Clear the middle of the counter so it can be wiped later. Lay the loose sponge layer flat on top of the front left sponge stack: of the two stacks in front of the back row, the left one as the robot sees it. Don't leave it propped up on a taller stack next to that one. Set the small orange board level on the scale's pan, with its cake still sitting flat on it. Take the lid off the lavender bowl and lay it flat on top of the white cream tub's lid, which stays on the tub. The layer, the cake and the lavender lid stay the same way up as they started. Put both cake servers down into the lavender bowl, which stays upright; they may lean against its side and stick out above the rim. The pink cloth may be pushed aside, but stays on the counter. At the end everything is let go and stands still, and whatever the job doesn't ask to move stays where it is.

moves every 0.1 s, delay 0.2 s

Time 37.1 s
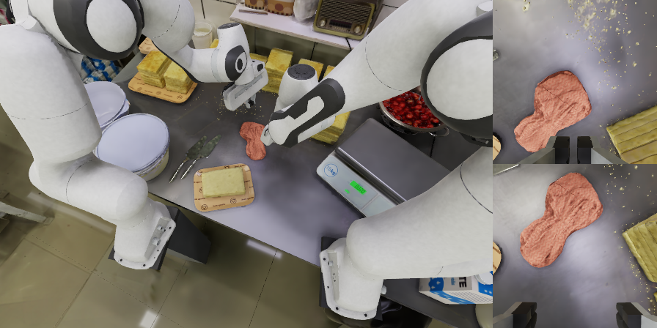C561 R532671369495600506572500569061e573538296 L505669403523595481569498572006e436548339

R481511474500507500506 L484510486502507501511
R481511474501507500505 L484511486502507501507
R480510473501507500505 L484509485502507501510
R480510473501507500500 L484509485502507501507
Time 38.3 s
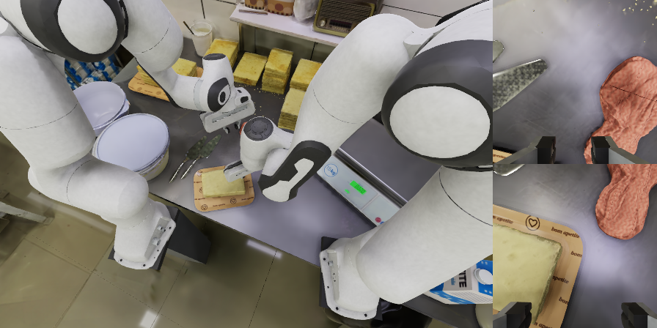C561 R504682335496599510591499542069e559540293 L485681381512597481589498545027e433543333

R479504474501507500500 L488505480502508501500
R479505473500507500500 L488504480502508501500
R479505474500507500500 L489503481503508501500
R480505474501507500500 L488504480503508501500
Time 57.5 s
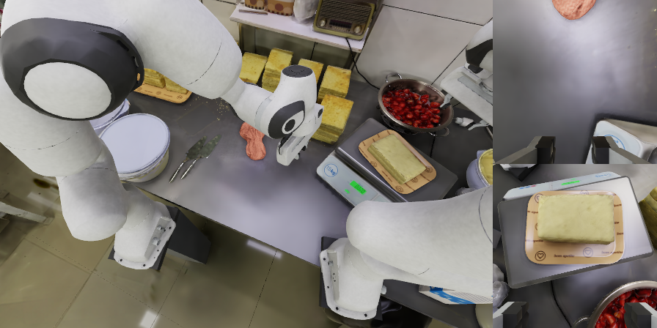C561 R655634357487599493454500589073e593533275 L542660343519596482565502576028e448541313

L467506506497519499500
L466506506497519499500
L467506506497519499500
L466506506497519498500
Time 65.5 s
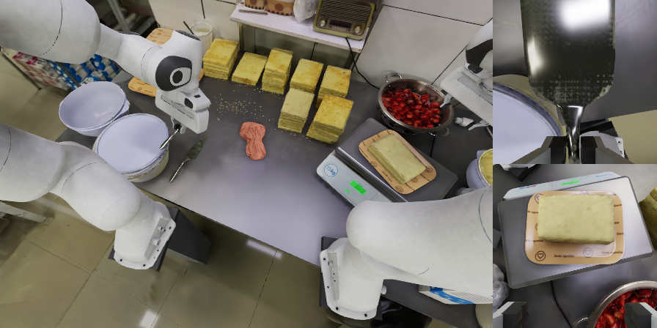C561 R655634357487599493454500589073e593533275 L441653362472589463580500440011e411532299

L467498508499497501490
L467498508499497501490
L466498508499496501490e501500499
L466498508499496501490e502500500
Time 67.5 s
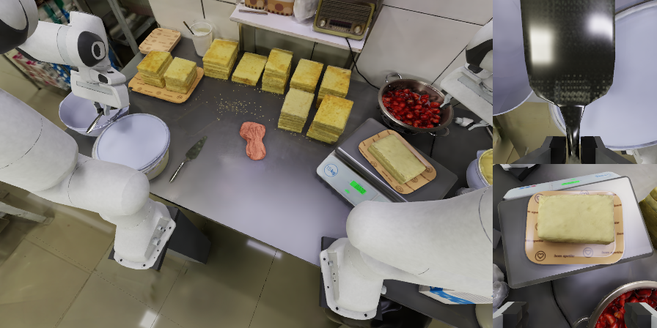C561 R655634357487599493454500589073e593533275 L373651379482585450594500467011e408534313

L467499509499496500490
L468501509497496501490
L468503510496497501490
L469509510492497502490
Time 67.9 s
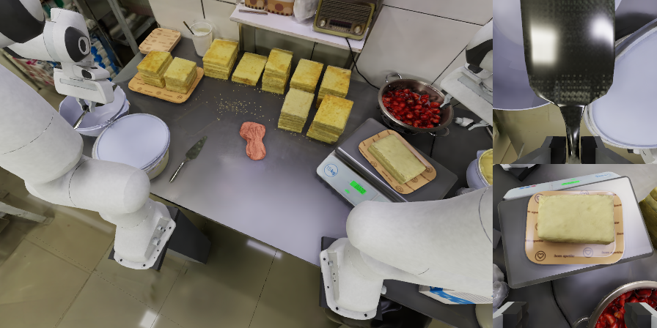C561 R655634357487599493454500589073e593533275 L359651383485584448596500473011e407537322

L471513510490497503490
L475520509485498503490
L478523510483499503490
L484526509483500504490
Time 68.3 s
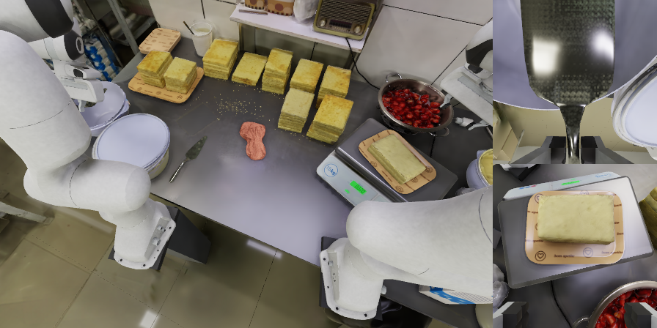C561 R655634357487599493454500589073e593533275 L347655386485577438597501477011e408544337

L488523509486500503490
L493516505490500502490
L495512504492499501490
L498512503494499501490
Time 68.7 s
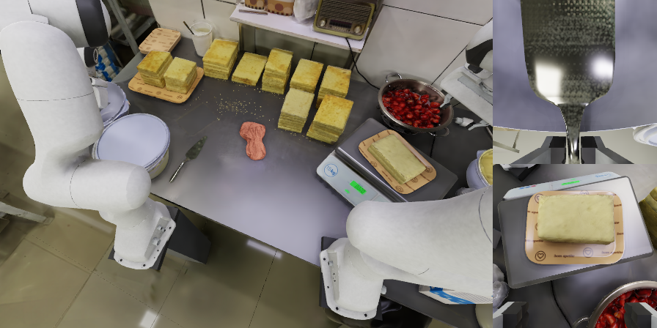C561 R655634357487599493454500589073e593533275 L341666389481561423597500476011e408558356

L499513503495500501490
L499511503496500501490
L499506501496500501490
L499504502497500500490
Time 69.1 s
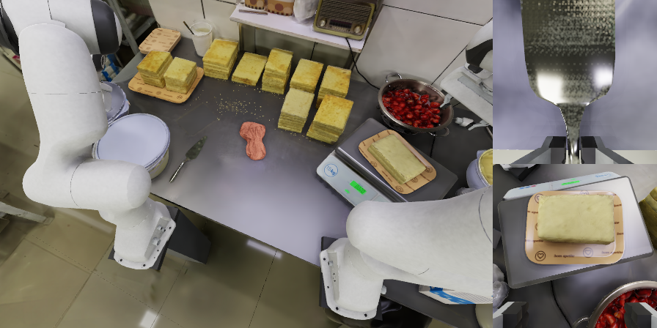C561 R655634357487599493454500589073e593533275 L340671390480554418597500477011e408565362

L499506501
L499507501
L499508500499499500490
L500505501
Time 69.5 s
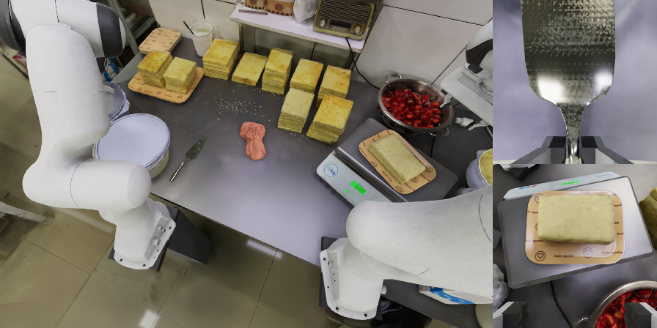C561 R655634357487599493454500589073e593533275 L340673390480551416597500477011e408568364

L500502501
hold
hold
hold
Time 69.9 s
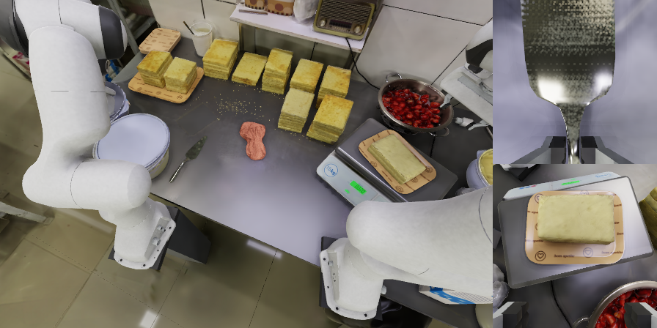C561 R655634357487599493454500589073e593533275 L340675390480551416597500477011e408569365

hold
L500500500500500500517
L500500500500500500517
L500500500500500500516
L500499500
L502487507
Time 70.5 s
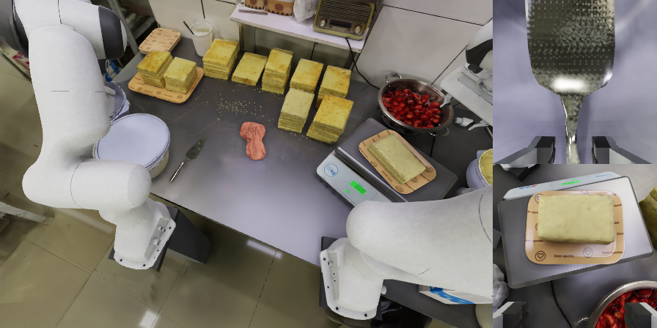C561 R655634357487599493454500589073e593533275 L340675390481550416597500477028e408569365

L504475514
L513464513501504499500
L520463506502507498500
L527472494504509497500
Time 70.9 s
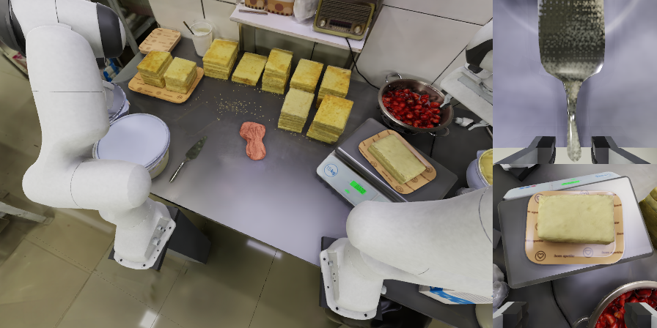C561 R655634357487599493454500589073e593533275 L341668394480551416597499477027e408566363

L527478489505510497500
L526484486505510497500
L527484486504510497500
L528484488504510496500
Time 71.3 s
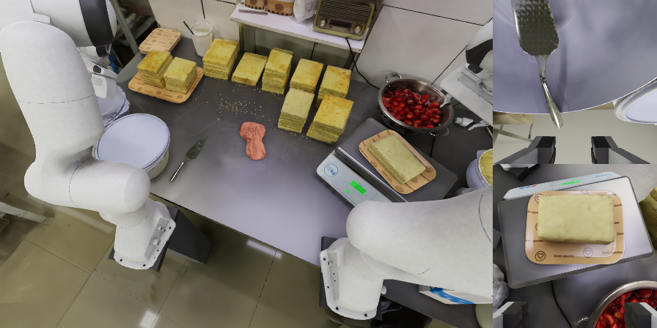C561 R655634357487599493454500589073e593533275 L352656393473556422593497465027e413554352

L528485487505510496500
L529489487505509497500
L530491487504509497500
L532495488503508497500
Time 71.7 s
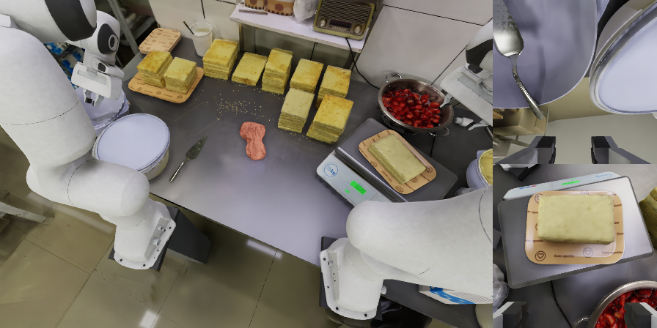C561 R655634357487599493454500589073e593533275 L362650389466562429588494453027e414544339

L533496488504508498500
L533499487504507498505
L533500487504507498505
L532503488503506497506
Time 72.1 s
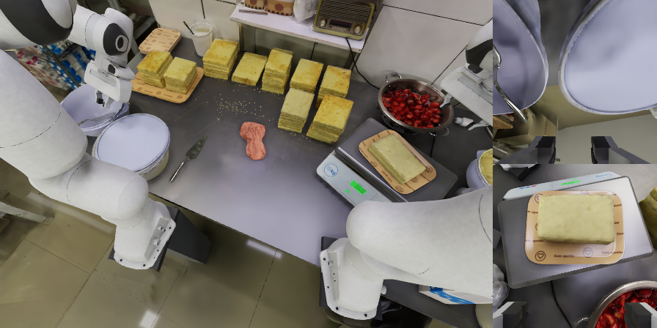C561 R655634357487599493454500589073e593533275 L377647384461567438581494442027e414537325

L533503488503506497500
L534504488503506498500
L534504488503506498500
L534504488503506497500
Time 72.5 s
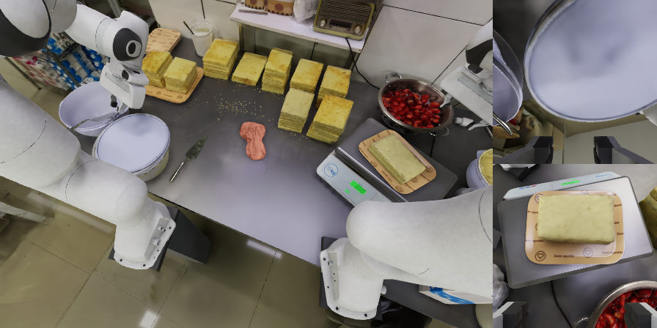C561 R655634357487599493454500589073e593533275 L390647380458571444575494434031e413534316

L533503488503505497500
L533503488503505498506
L534504488502506498506
L534504488502506497505
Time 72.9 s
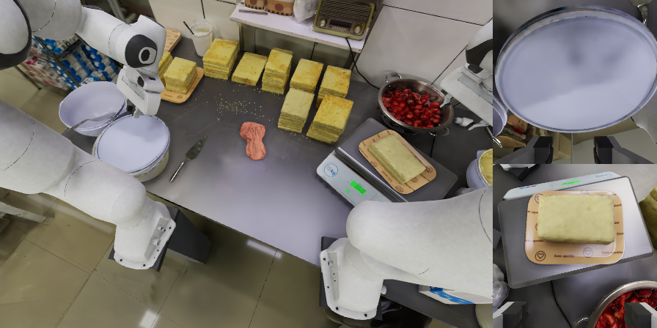C561 R655634357487599493454500589073e593533275 L404648375455575451569494428032e413533309

L534503488503506497500
L533503488503506497500
L534504488503506497500
L534504488503505497505
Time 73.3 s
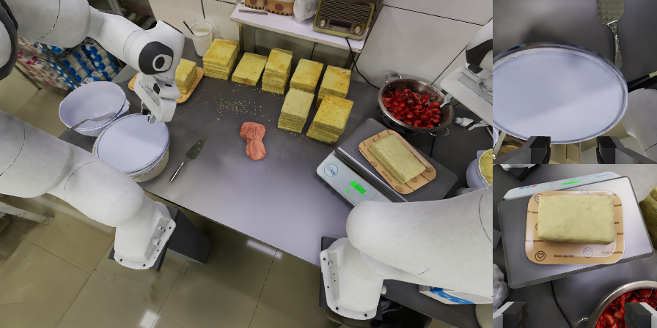C561 R655634357487599493454500589073e593533275 L418649371454578458562495422035e413533304

L533503488503505497505
L533503488502506498505
L533504488502506498500
L534504488503505498500
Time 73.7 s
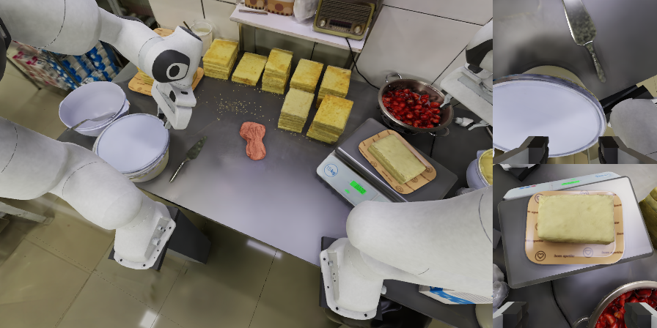C561 R655634357487599493454500589073e593533275 L432649367453581465555496417038e413532301

L533504488503505497500
L533506488503506497505
L532508488502506497505
L526518489502506497500
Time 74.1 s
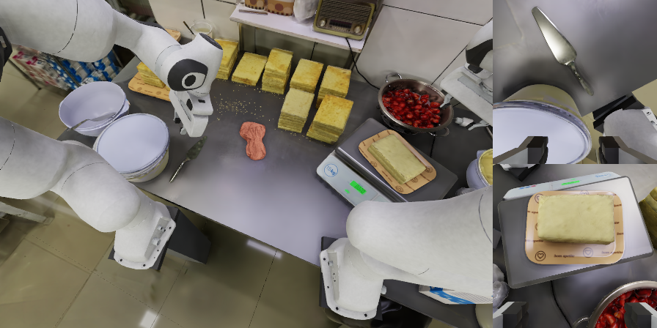C561 R655634357487599493454500589073e593533275 L446651362453584472548498412040e415532301

L519527491502505498500
L504534494502503498500
L494535497501503499500
L486534500
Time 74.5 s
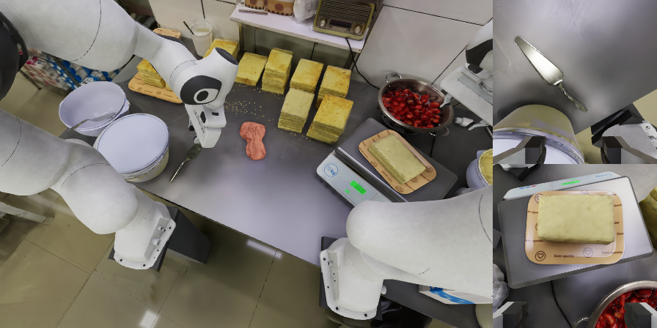C561 R655634357487599493454500589073e593533275 L455658358454586479541499409042e419533303

L484534501
L491521501
L492518500501501499500
L492516500
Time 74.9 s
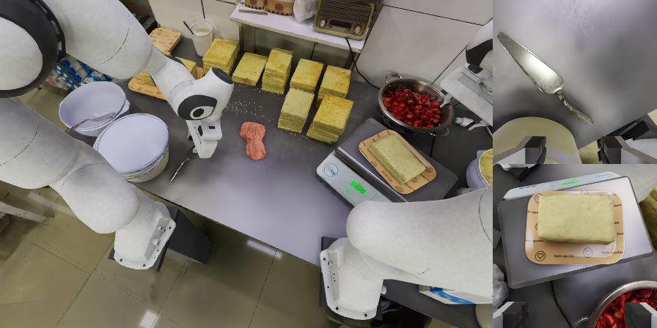C561 R655634357487599493454500589073e593533275 L450671358454586480539499408042e425534310

L489522499
L493515500
L496510502
L496509501
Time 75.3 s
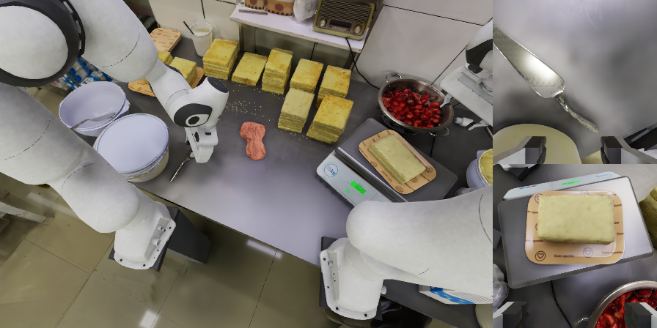C561 R655634357487599493454500589073e593533275 L447678358454587481538500408042e428535315

L494511500
L495510499
L496508500
L496508500
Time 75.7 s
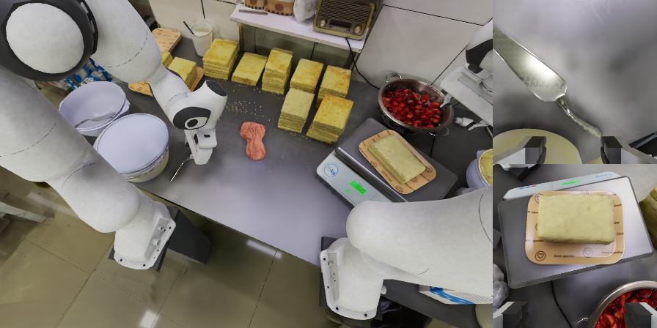C561 R655634357487599493454500589073e593533275 L445681358454587481538500408042e430536318

L496509500
L497508500
L498505500
L499502499
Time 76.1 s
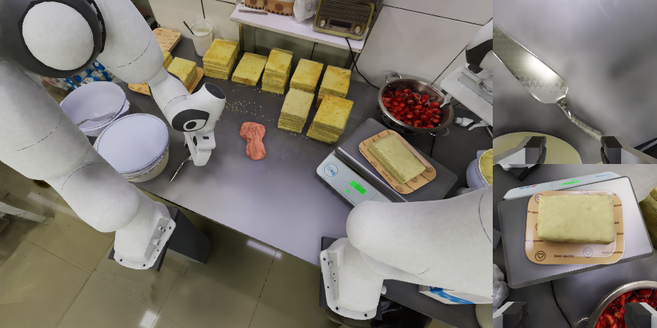C561 R655634357487599493454500589073e593533275 L444684358454587481538500408042e431537320

hold
hold
L494509497501501500505
L489517495501501500505
L484525493500500499506
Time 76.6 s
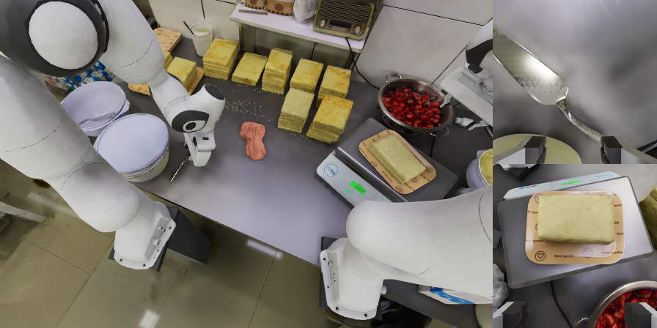C561 R655634357487599493454500589073e593533275 L444685358454587481538500407043e432538322

L485526494
L486523495
L488522495
L492516497
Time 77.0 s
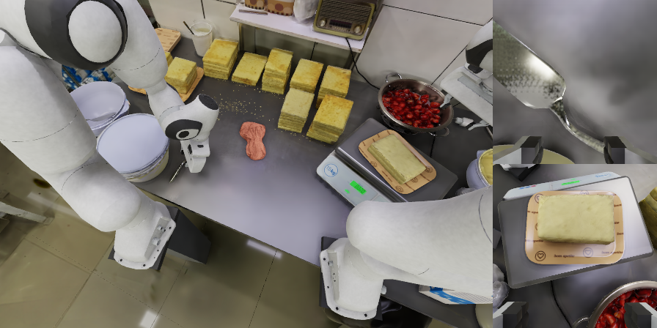C561 R655634357487599493454500589073e593533275 L439692356455587481538500407047e435541327

L495511498
L501505498500500500496
L504502497500499500500
L508501495500497500488
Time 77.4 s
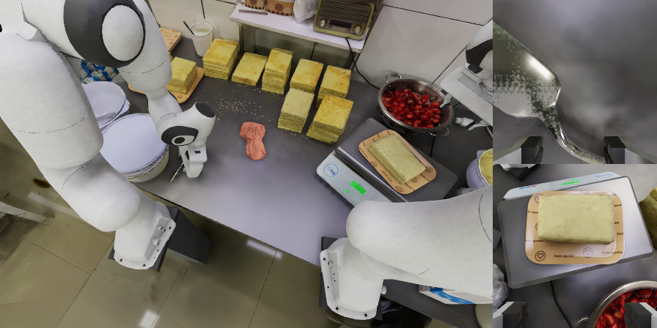C561 R655634357487599493454500589073e593533275 L435699354455587481538500407047e438545333

L510501494500496500495
L510501494500496501487
L510500494500497501500
L508500495500497500489
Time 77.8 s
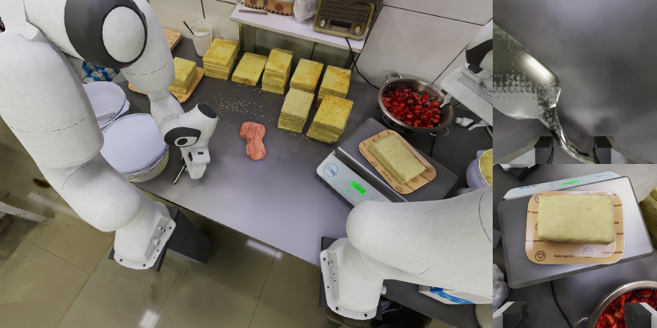C561 R655634357487599493454500589073e593533275 L438699353456587480542500409031e439545333

L507501495
L503501497499499500490
L502501498499499500494
L500500500
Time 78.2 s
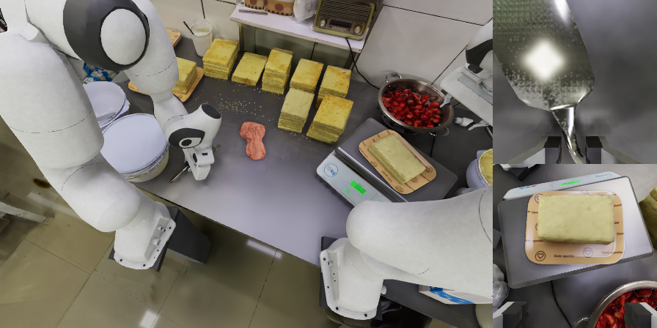C561 R655634357487599493454500589073e593533275 L441699351456587478545500411017e440545333

hold
hold
hold
L500501499500500500488
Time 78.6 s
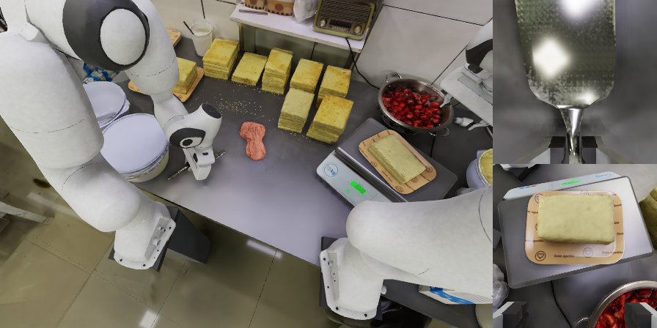C561 R655634357487599493454500589073e593533275 L441699351457587478546500411012e440545333

L500501500500500500488
L500501500500500500488
hold
hold
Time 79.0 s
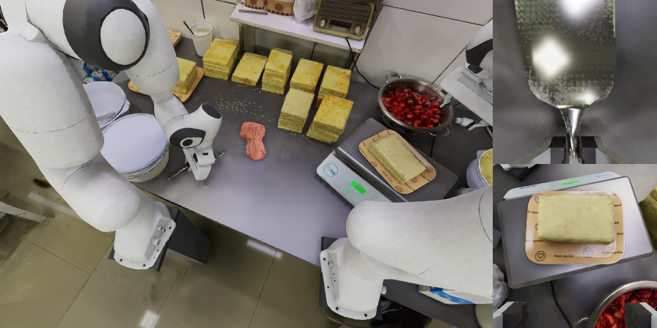C561 R655634357487599493454500589073e593533275 L441699351457587478546500411012e440545332

L504493499
L508486498
L513477497
L513473497
L507483497
L502494498
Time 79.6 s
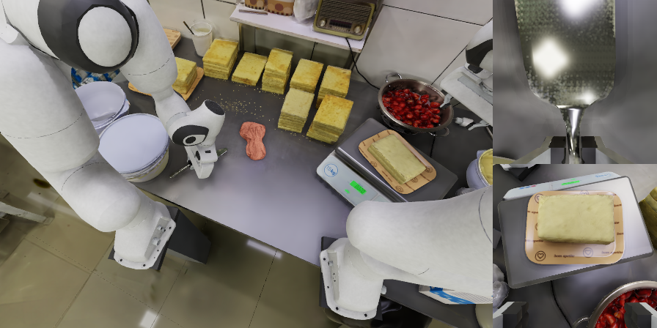C561 R655634357487599493454500589073e593533275 L445694350457587478546500411012e438542328

L498501499
hold
hold
hold
